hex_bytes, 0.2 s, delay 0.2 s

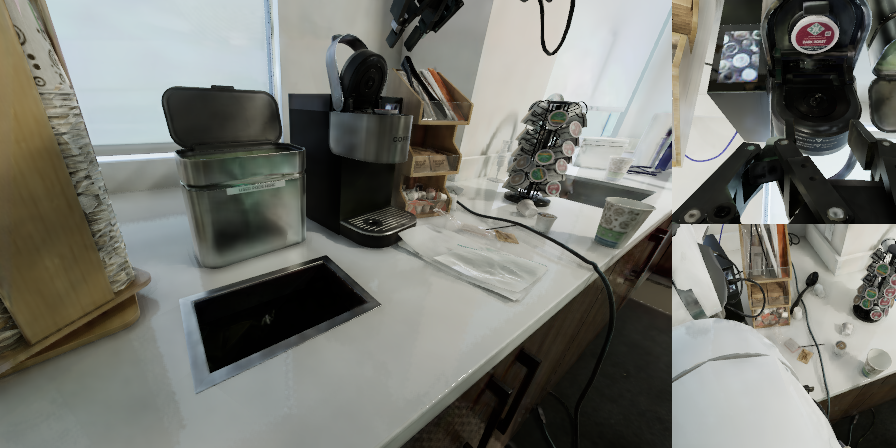R 117 -102 592, -41 71 57, -81 0 -59, 47. Camera 316, 2 42 91, 100 -4 0

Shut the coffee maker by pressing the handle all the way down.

6968068CF7E78037F4FED
